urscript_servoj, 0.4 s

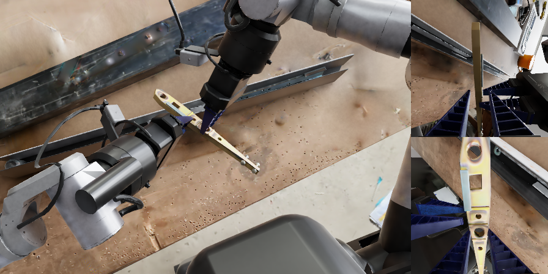R joints 73 -158 -79 -81 -159 75 -96, 333 -63 175, -34 62 -71, 34 -62 -71, 31. L joints -73 66 -51 -133 74 56 -27, 349 -24 190, 35 -61 -71, 34 -62 71, 32. Camera 189 -1 891, 17 -7 -98, -38 -92 0
servoj([1.2695, -2.7619, -1.3771, -1.4067, -2.7694, 1.3053, -1.6828]) # right
rq_move(180) # right
servoj([-1.2692, 1.1501, -0.8842, -2.3139, 1.2851, 0.9699, -0.4697]) # left
rq_move(176) # left

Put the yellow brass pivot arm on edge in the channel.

rq_move(255) # right
servoj([-1.2651, 1.1106, -0.9094, -2.2846, 1.2552, 0.9683, -0.4704]) # left
rq_move(255) # left
